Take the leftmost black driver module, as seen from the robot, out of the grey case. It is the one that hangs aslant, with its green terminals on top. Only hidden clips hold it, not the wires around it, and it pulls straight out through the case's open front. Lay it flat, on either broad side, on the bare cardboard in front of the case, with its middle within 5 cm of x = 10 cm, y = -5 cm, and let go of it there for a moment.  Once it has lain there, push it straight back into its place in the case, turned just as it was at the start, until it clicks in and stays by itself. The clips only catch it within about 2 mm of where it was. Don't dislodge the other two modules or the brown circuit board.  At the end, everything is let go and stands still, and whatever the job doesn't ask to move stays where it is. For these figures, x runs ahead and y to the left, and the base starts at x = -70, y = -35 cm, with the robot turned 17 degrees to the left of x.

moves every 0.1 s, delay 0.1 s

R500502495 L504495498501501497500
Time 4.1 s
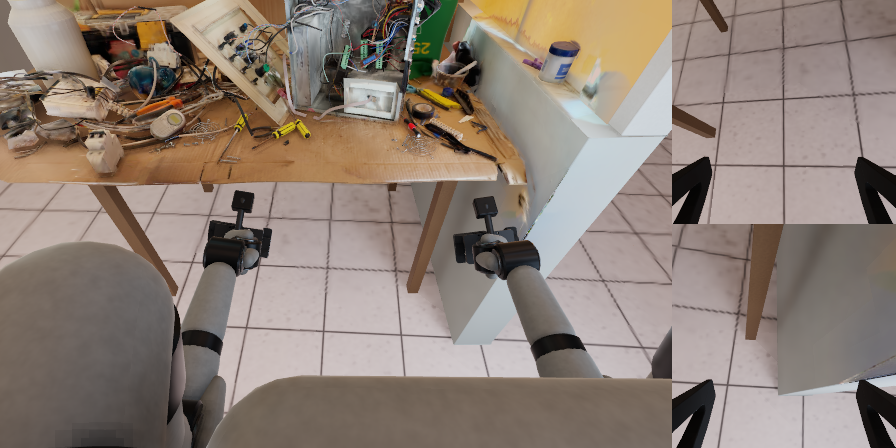C547 R587659379515567573598478500089e573605261 L443656382489564576598520498089e453606263

R499507488 L509489495502502494500
R498510478 L516481491504502488500
R499515470 L519478486505503485500
R500519463 L524473483506504481500
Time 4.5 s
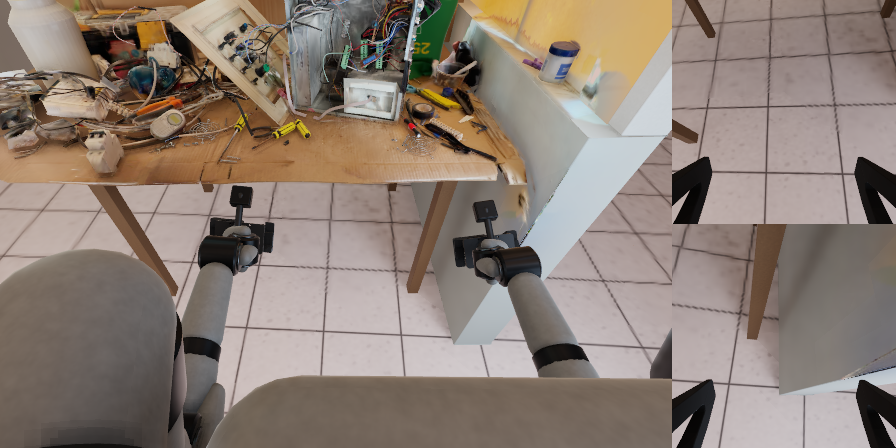C547 R586660373515566574598478500089e573607256 L449648380500560580600505496089e454608258

R500519460e492512462 L528469481506505479500
R500518458e490511461 L529466482506505478500
R497519458 L532466484507505477500
R494519459 L532466486507504477500
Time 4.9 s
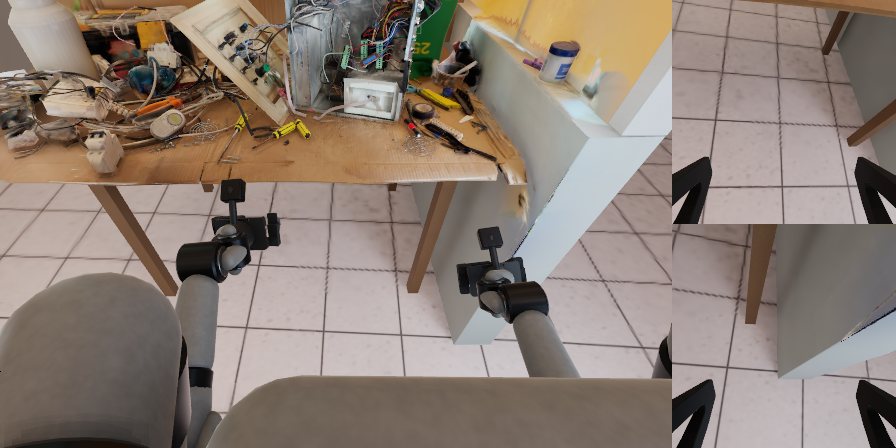C547 R585666358515566573598478500089e571610242 L460634373522549584596475489089e458611249

R499518460 L531466486507504477500
R500518459 L530464488507504477500
R499517459 L530463490507504478500
R498517459e488499465 L531462492508504478500
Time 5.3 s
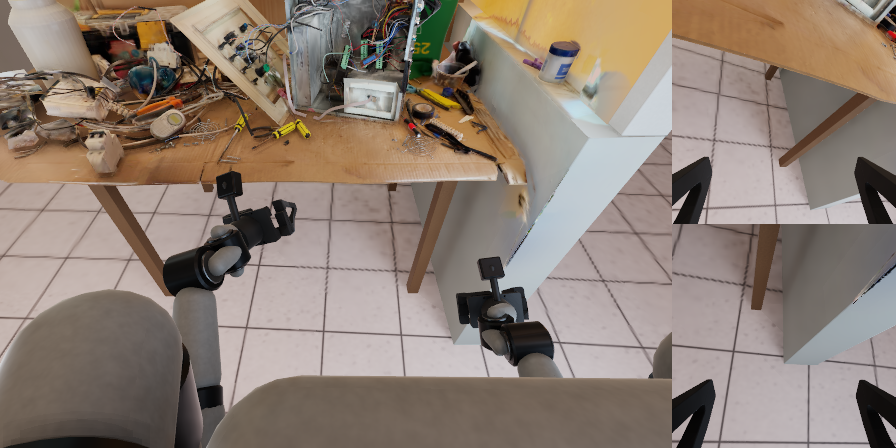C547 R584672344515566573598478500089e569611229 L472620369540531586583447481089e466613245

R499516459e487498466 L530462494508504477500
R497517458 L529463495508504477500
R495517459 L529462496508504477500
R499511474e495496481 L518476498505503486500e507500500
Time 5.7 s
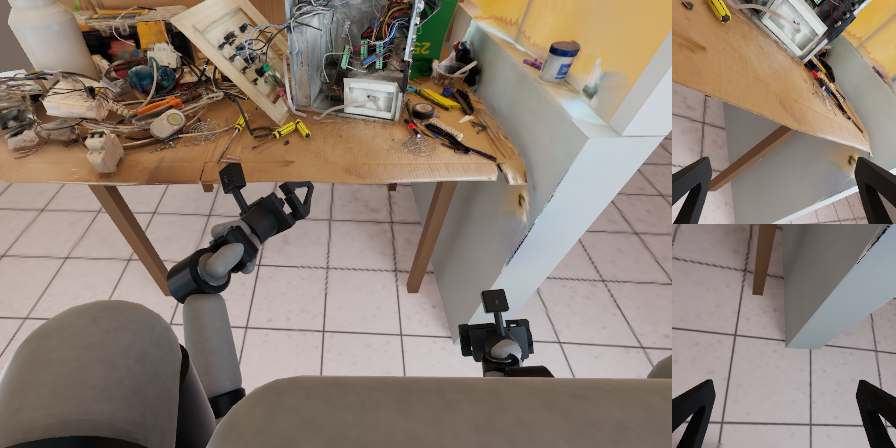C547 R583678329515566573598479500089e566610217 L483606367550507586561427471089e474614244

R500510474 L520475499505503486500e507500501
R500505484e497497488 L511485499503502492500e499500499
R500502492e499498494 L506493500501501496500e494500498
R500507481 L511486500503501491500
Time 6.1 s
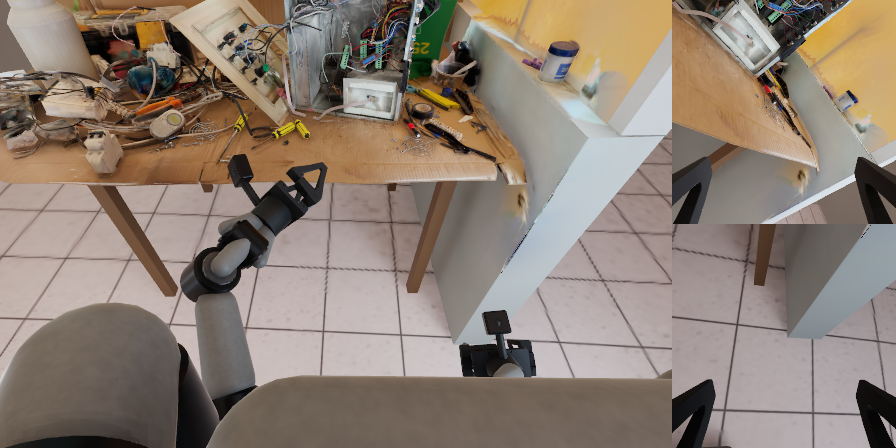C547 R583681323515567573598478499089e564609211 L488599366553496585550420465089e477614245

R500506484e498496489 L512487500503502492500e501500499
R500507487e499498492 L507491500502501496500e494500499
R500507484 L509489500502501493500
R500504487e499497492 L510490500502501494500e497500499
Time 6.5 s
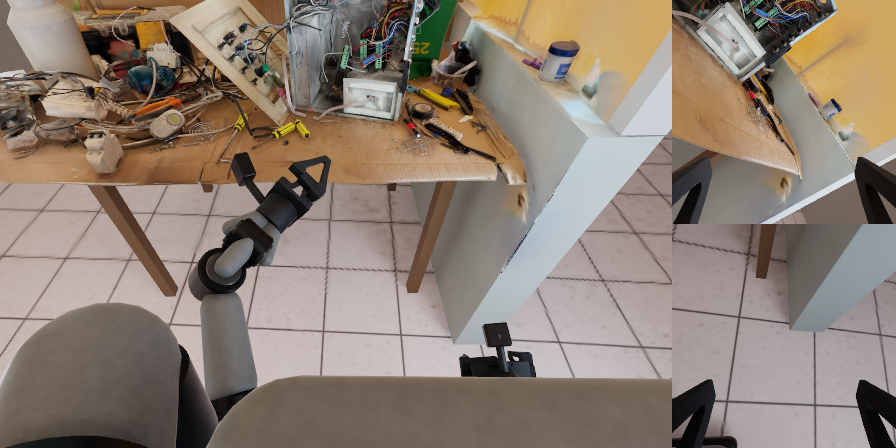C547 R582682319514566574598479500089e564607208 L491594366553488584541417462089e477614244

R500509478 L516481501504502489500
R500508483e498496490 L509490501502501493500e498500500
R501507482 L512487500502502492500
R502508480 L511485501503502491500
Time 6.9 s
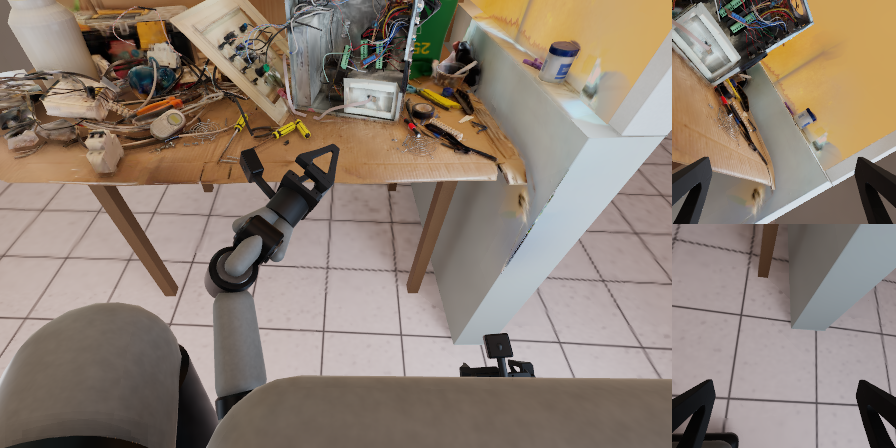C547 R581684313514566573598479500089e563606205 L495589367553479582530414458089e477614245

R502506485e499497492 L510489500502502494500e499500501
R501507487 L506491501502501496500
R501505490 L505493500502500497500
R501504492 L505496500
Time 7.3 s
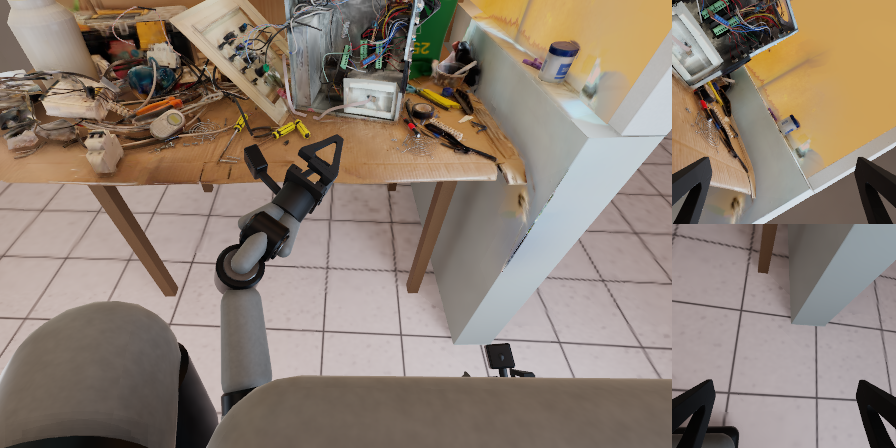C547 R581685310514566574598479500089e563605203 L498585367552473581523413456089e478614245

R502504493 L502498500
R502503495
R502502496
R503502496
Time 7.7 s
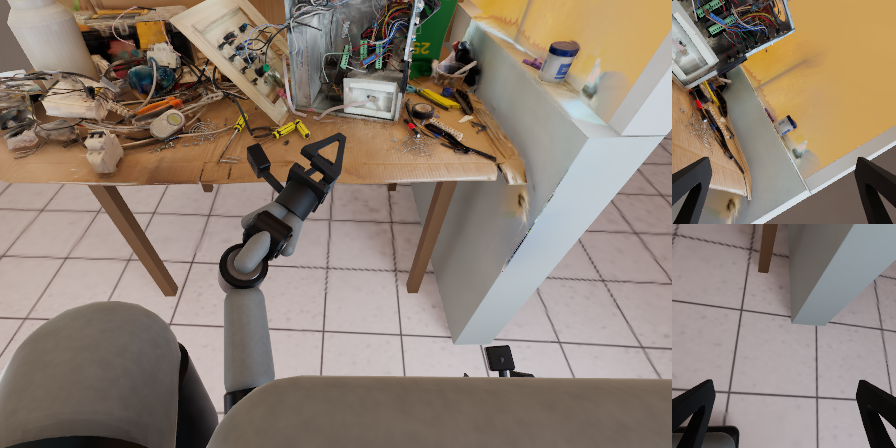C547 R581686309514566574598479500089e563605203 L499584367552472581523413455089e478614245

R502502496
R502502496
R501501498
hold
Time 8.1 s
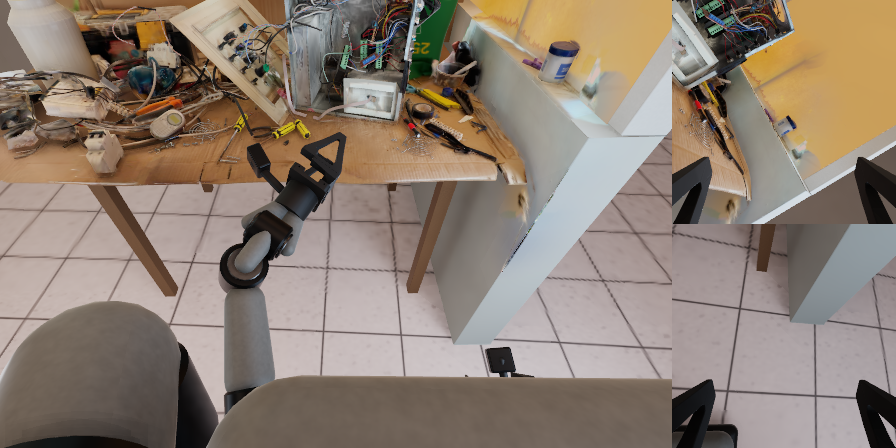C547 R581686308515566573598478500089e563605203 L499584367552472581522413455089e478614246

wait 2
B505500500
B510500500
B515501500
B518501500
B519501500
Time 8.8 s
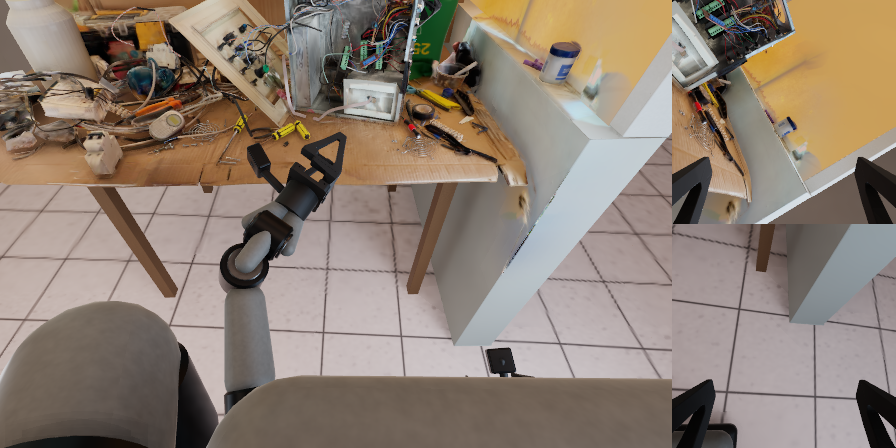C547 R583686312515566573598478500089e565605207 L501584372552472581523413455089e480613250

B519501500
B519501500
B519501500
B520501500
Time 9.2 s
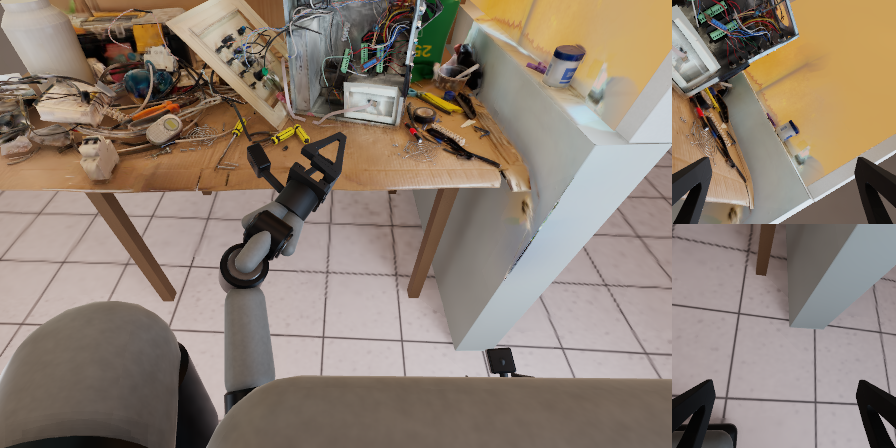C548 R587685314515566573598478500089e568604208 L504583373552472581523413455089e484612251

B520501500
B520501500
B520501500
B519501500
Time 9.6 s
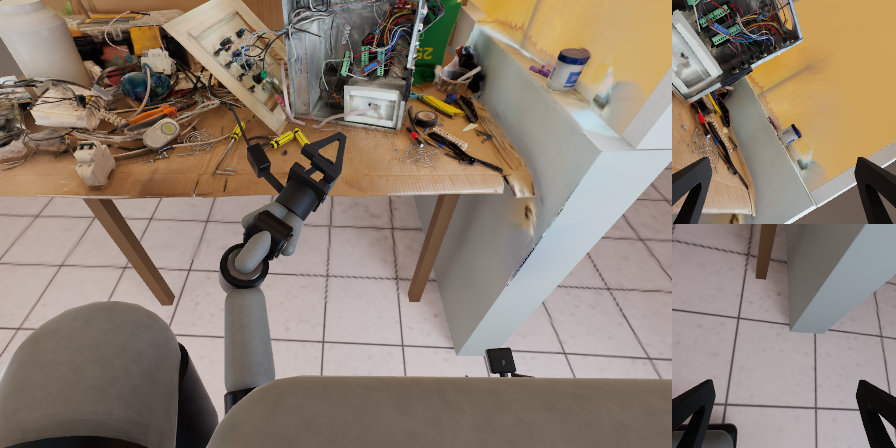C546 R584682315515566573598478500089e566600209 L502579374552472581522413455089e481609252

B519501500
B519502500
B519502500
B520502500
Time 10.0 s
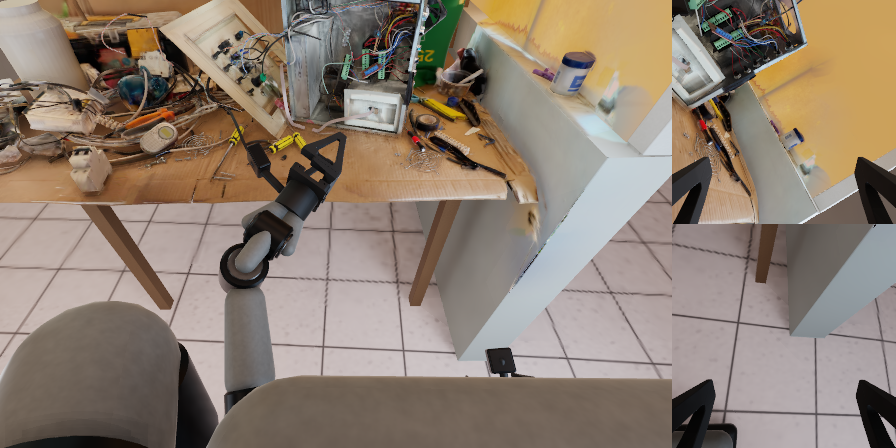C547 R584685312515566573598478500089e565604206 L501583371552472581522413455089e480613249

B520501500
B520501500
B520501499
B519501500
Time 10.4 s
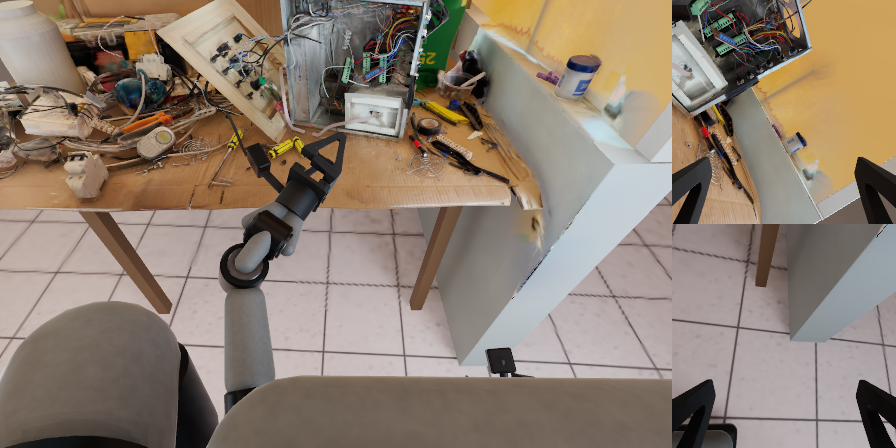C547 R585683308515566573598478500089e567601203 L502580367551472581523413455089e482610245

B519501500
B519501500
B519501500
B520501500
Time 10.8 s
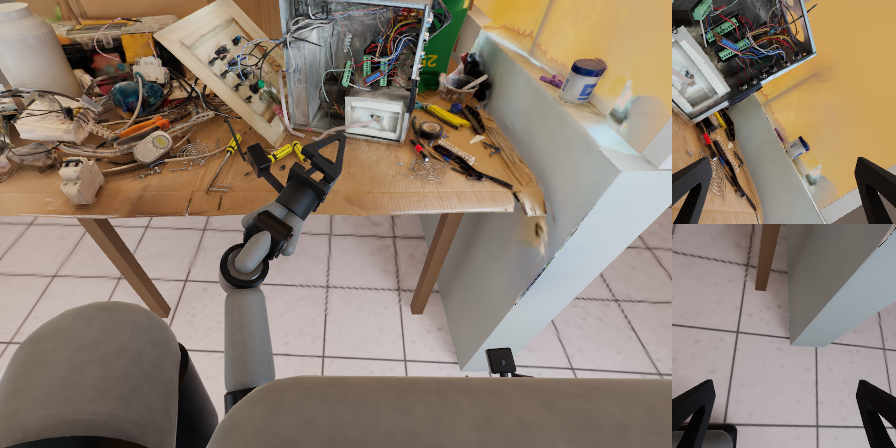C548 R583690312514566573598478501089e565608206 L499588371551472581523413455089e480617248

B520501500
B520502500
B520502500
B519502500
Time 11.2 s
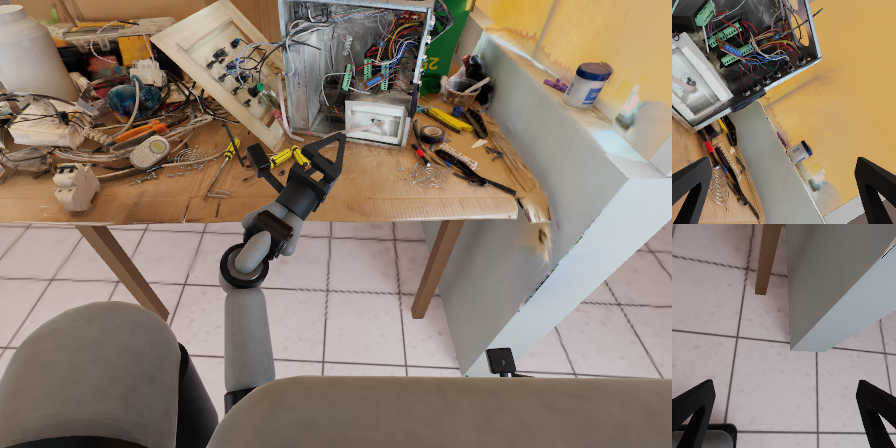C546 R582686315515566573598478499089e563605210 L499584375552472580522413455089e478614253

B519501500
B519501500
B519501500
B520501500
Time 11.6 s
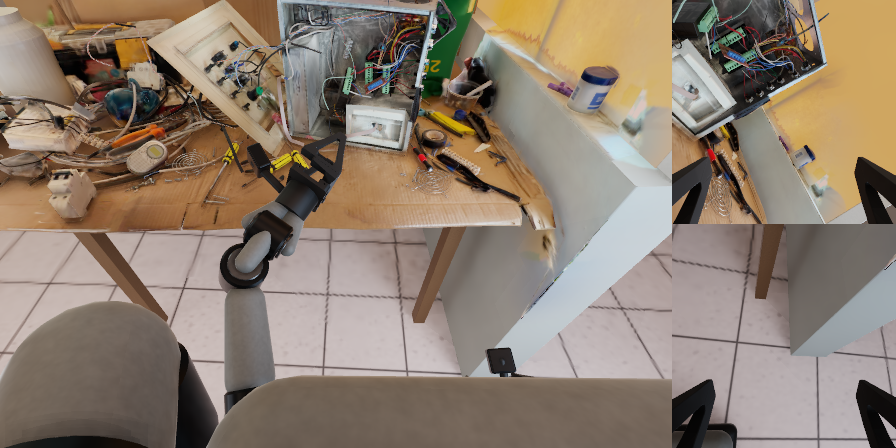C547 R585686313515566573598478500089e566605207 L503584372552472580522413455089e482613251

B520501500
B520501500
B520501500
B519501500
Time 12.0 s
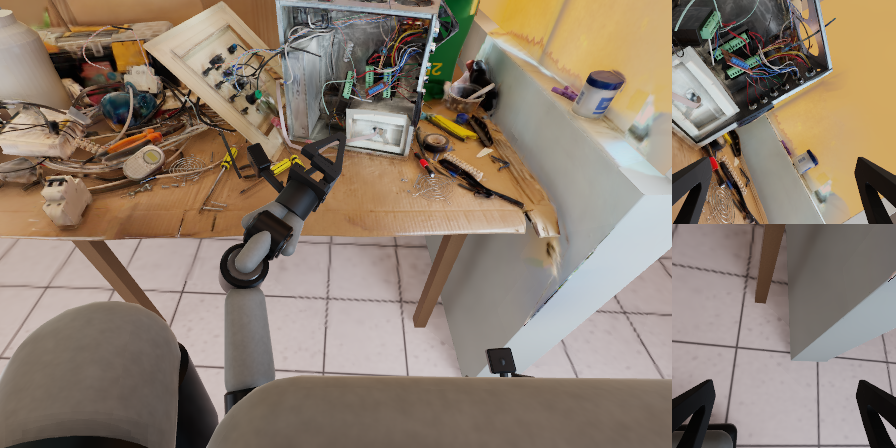C547 R581684315515566573598478499089e562602210 L499581375552472580522413455089e477611253

B519501500
B519502500
B519502500
B520502500
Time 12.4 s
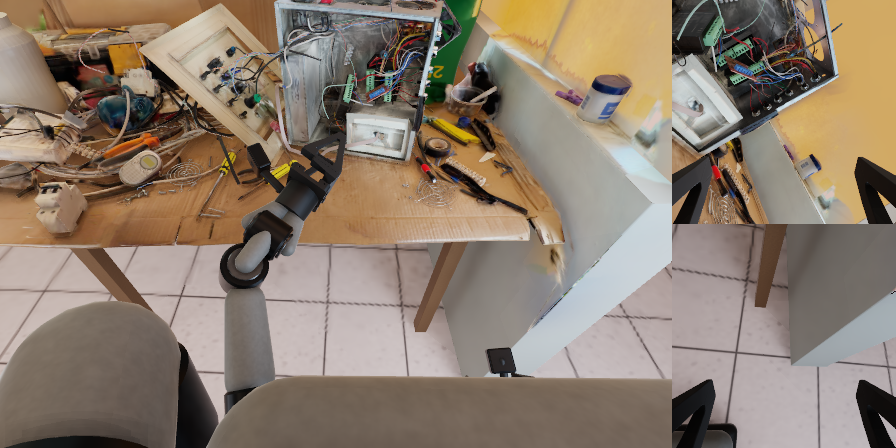C547 R579681314515566573598478500089e561600208 L497579373552472581522413455089e476608251

B520501500
B520501500
B520501500
B520501500
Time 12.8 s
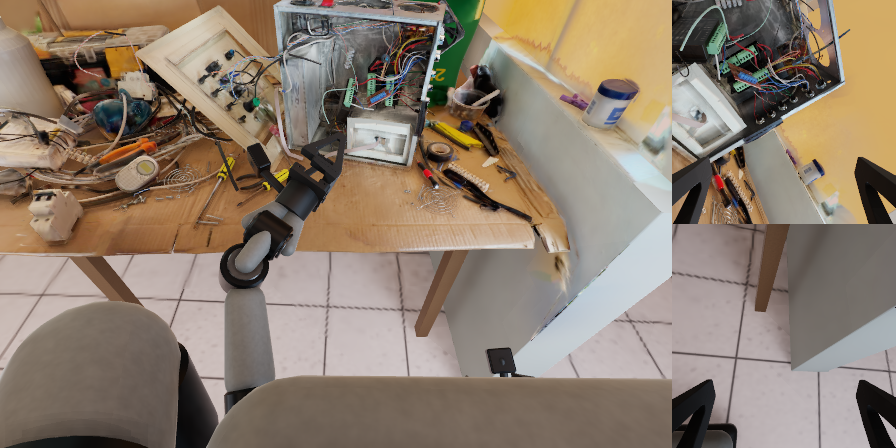C547 R584689311515566573598478500089e565608206 L501587371552472581522413455089e480616249

B519501500
B519501500
B519501500
B519501500
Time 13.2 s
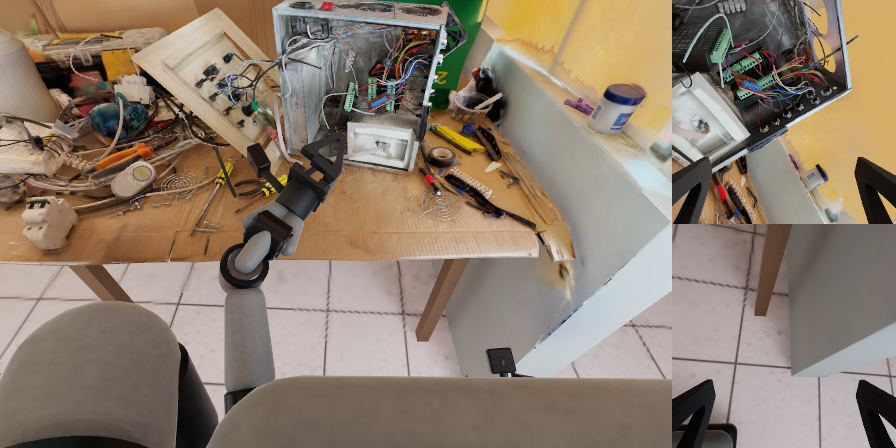C547 R585684315515566573598478500089e567603210 L502582374551472581523413455089e482612252

B520501500
B520502500
B520502500
B520502500
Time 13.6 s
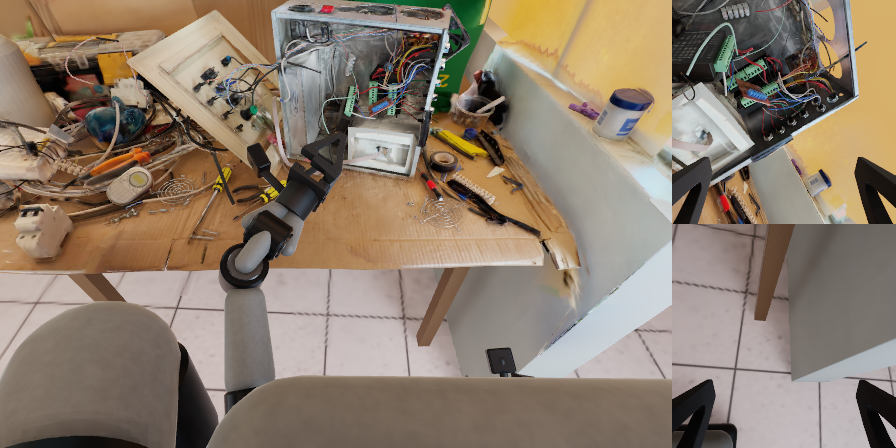C547 R584683313515566573598478500089e566602207 L501581372551472581523413455089e481610250

B519501500
B519501500
B519501500
B519501500
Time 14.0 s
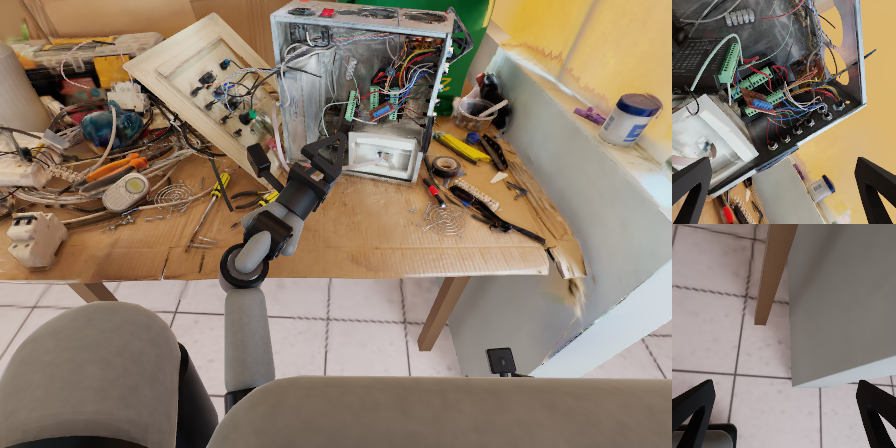C547 R583685312515566573598478500089e565604206 L500583371552472581523413455089e480612249

B520501500
B520501500
B520501500
B520501500
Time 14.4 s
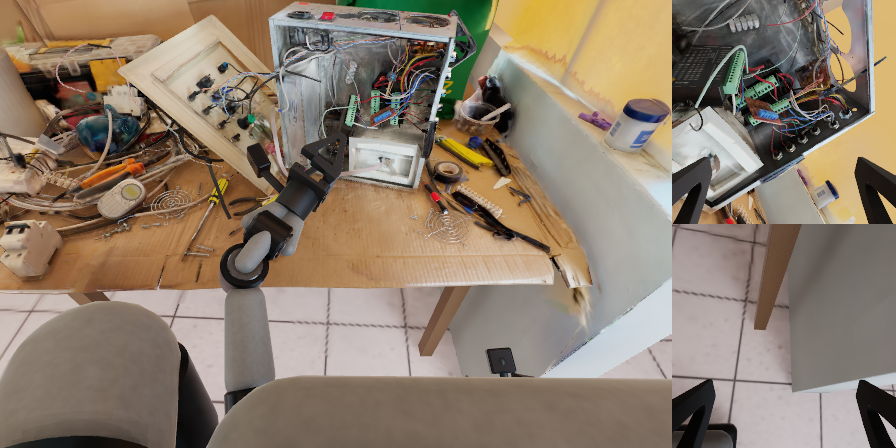C547 R581684310515566573598478500089e563602205 L498581369551472581523413455089e478611247

B519501500
B519502500
B519502500
B519502500
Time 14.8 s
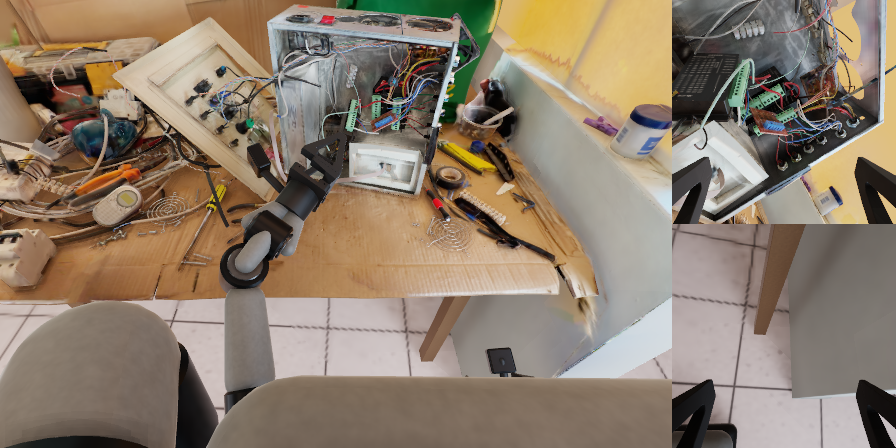C547 R585682316513566574598478502089e569600210 L501579374550472582524413456089e483609251

B515501500
B510501500
B505501500
hold
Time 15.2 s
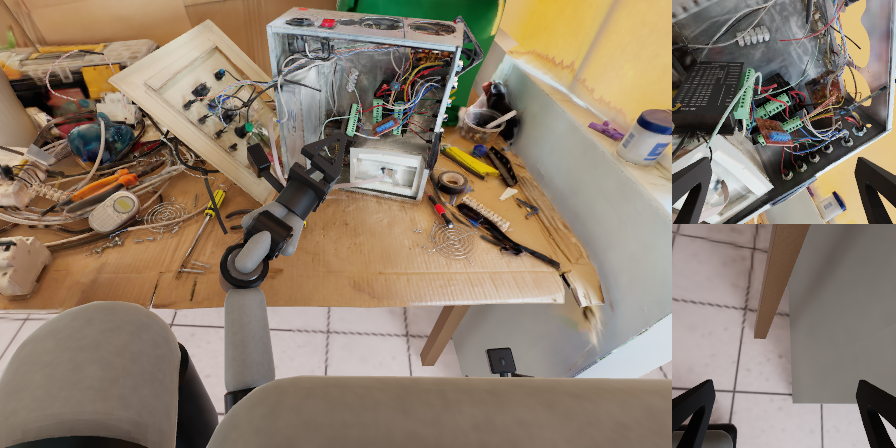C547 R582684310515566573598478500089e563603205 L499582370552472581522413455089e478611249

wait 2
L502506512
L504512524500499500500
L505515531
L506512531501498500500
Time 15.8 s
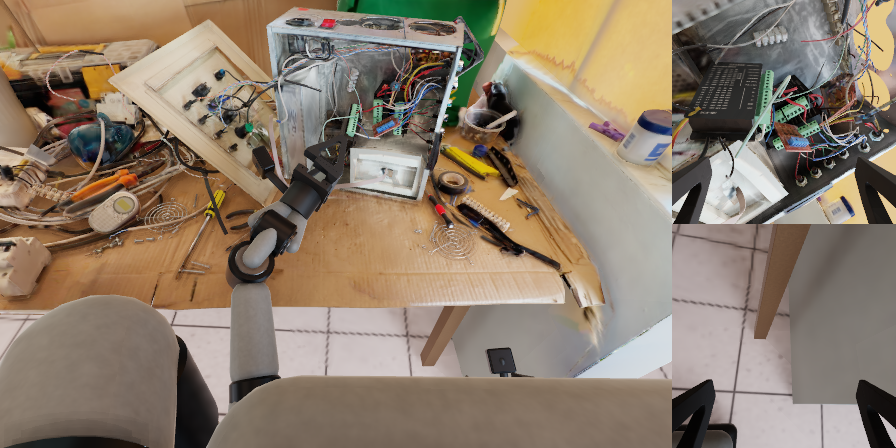C547 R582684310515566573598478500089e563603205 L501587377551472581522413456089e478611252

L504509522
L504508518501499501500
L502510518
L502508514
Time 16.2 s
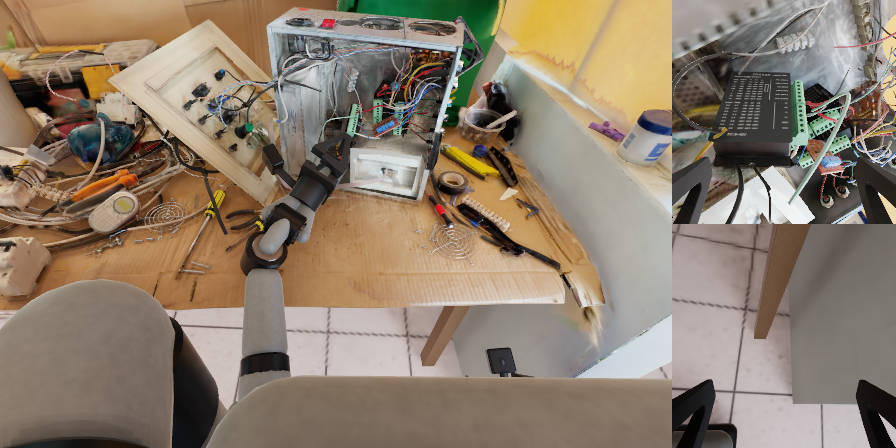C547 R582684310515566573598478500089e563603205 L503592385550472582523413456089e479609259

L503500512
L505496513
L505495513
L504495510
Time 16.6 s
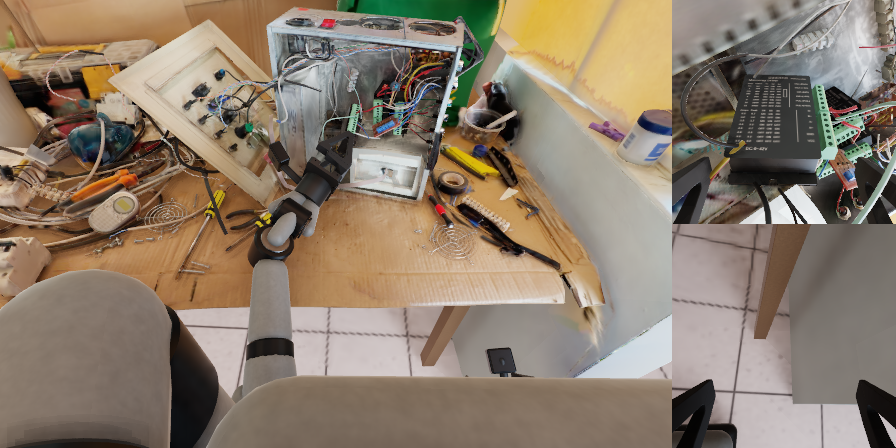C547 R582684310515566573598478500089e563603205 L504593390550472582523413456089e479608263

L504497508
L504498507
L504497507
L504496507
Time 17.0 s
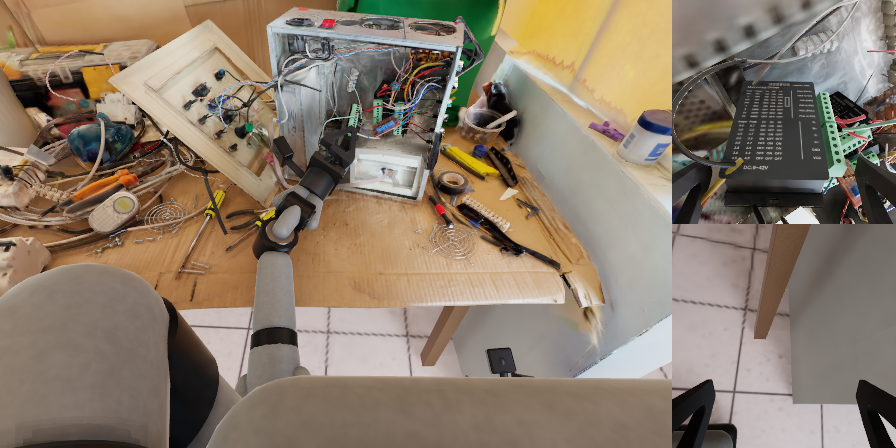C547 R582684310515566573598478500089e563603205 L506592393550472582523413456089e480607266

L504496507
L503498505
L501498503
hold
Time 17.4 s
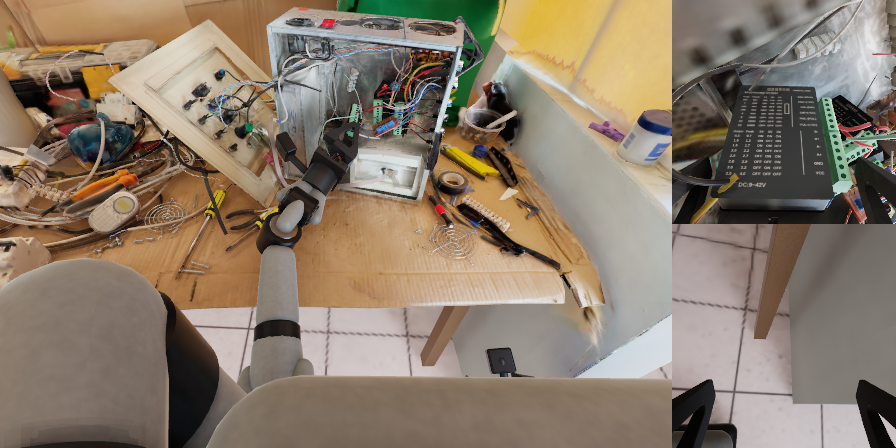C547 R582684310515566573598478500089e563603205 L507591395550472582523413456089e480606268

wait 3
L500499501500499500492
L500500500500499500492
L501501500500500500464
L500501500500500500468
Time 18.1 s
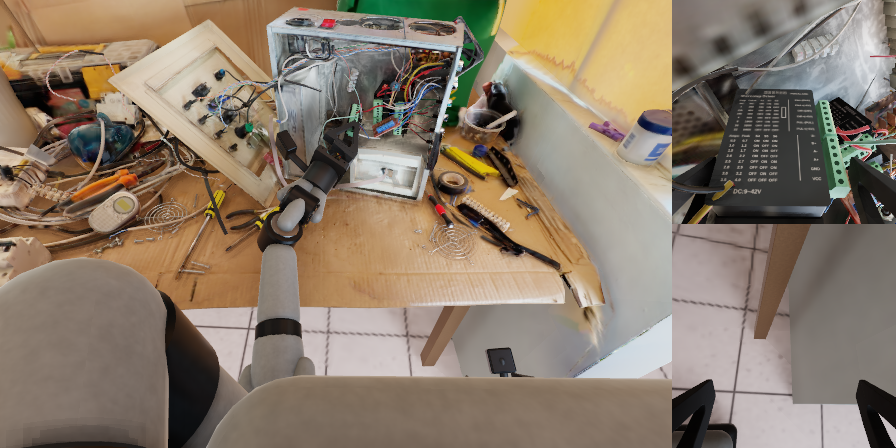C547 R582684310515566573598478500089e563603205 L507591395549472582524413456070e480606268

L500500499500500500480
L500500499500500500480
L500500500500500500480
L500500498
L499500496
L498499494
L498499491
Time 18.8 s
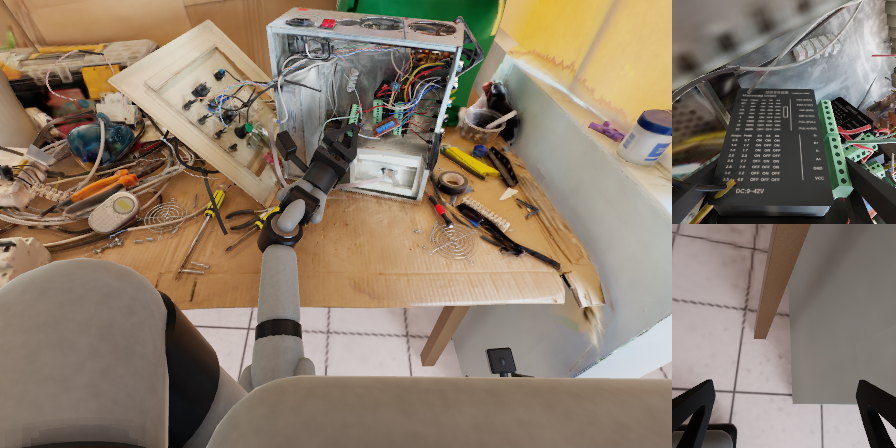C547 R582684310515566573598478499089e563603205 L507591394549472583524413456070e480606267

L497498486
L496497481
L493494473
L490494468
